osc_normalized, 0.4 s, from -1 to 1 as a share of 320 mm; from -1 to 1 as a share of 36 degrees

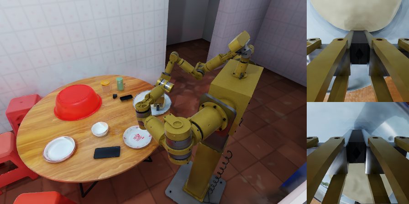R 548 -211 34, 21 26 -94, -81 -50 -31, 0. L 448 -62 30, 20 -29 -94, -82 -57 -1, 0. Camera -124 826 982, 44 -63 -64, -82 -57 0

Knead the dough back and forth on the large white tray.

[0.016, 0.016, 0.004, 0.000, 0.000, 0.000, 1.00, 0.013, 0.011, 0.003, 0.000, 0.000, 0.000, 1.00]
